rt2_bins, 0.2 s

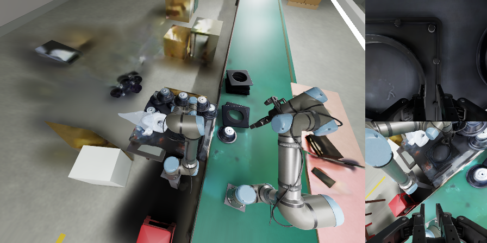R 279 -138 611, -13 48 -87, 78 -49 -39, 24. L 553 301 54, 0 0 -100, 100 0 0, 24. Camera -263 91 1304, 51 19 -84, 37 -93 1

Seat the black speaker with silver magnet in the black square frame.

0 128 128 128 130 122 139 184 128 128 129 128 128 128 184
